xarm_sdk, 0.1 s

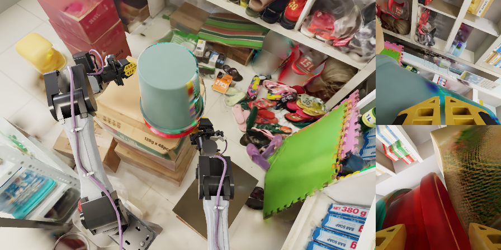R 470 212 -199, 68 73 -8, -36 24 -90, 51. L 446 514 -24, 91 -39 -12, 25 29 92, 0. Camera 89 -9 702, 34 25 -91, 59 -81 0
right.set_servo_cartesian([469.6, 211.9, -199.4, -95.1, 25.3, -45.0])
right.set_gripper_position(463)
left.set_servo_cartesian([446.5, 513.6, -24.3, 97.7, 21.1, 69.7])
left.set_gripper_position(0)

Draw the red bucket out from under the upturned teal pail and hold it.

right.set_servo_cartesian([474.3, 220.3, -170.9, -92.0, 24.6, -43.6])
right.set_gripper_position(456)
left.set_servo_cartesian([437.5, 529.0, -47.6, 98.0, 18.9, 73.2])
